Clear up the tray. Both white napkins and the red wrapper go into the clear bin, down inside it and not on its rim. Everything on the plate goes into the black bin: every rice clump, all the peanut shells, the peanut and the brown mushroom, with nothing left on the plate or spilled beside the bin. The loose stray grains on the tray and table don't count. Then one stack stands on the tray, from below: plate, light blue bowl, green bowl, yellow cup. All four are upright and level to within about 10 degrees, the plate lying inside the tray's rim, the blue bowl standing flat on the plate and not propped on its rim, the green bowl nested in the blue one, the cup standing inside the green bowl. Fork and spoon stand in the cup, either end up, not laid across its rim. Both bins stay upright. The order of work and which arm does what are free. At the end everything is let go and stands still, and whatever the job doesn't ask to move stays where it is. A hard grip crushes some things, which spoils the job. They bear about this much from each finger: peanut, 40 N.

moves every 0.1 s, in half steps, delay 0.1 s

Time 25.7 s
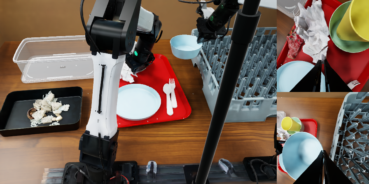C542 R558611452472588539595519526003 L496635436475593526577503564008

L529368507
L540362510512500497500
L542384510514500496500
L536402511515498496500
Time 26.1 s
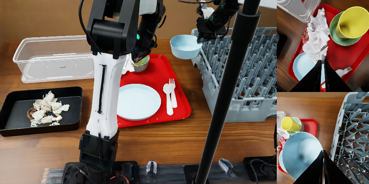C542 R558611452472588539595519526003 L500618435474594523578506563008

L521436511514496496500
L511456511512496497500
L508470508510498497500
L508470508510498499500
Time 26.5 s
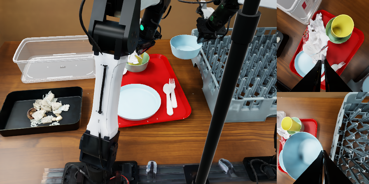C542 R558611452472588539595519526003 L501614435475594524577504563008

L508472508508498500500
L508472506508498500500
L506476507508500500500
L503484503
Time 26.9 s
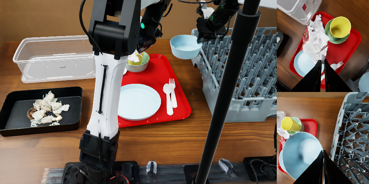C542 R558611452472588539595519526003 L502612436475593526577503564008

L501486502
L501488502
L501490502
L500496500
